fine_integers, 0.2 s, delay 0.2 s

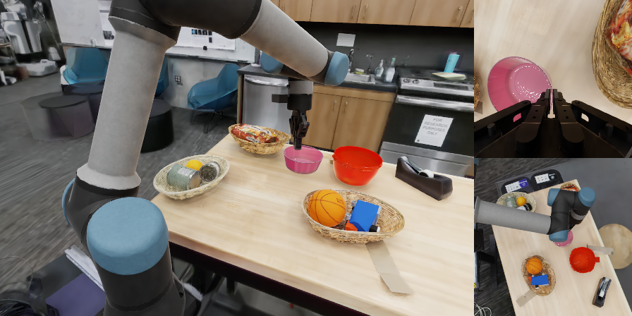R 593 -53 90, -20 -16 -97, 74 62 -26, 4. Camera -182 -321 467, 74 48 -48, 55 -84 2
59265,-5322,9004,-12745,-27204,3536,414

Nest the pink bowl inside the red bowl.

59351,-5336,12675,-12786,-27261,3511,0
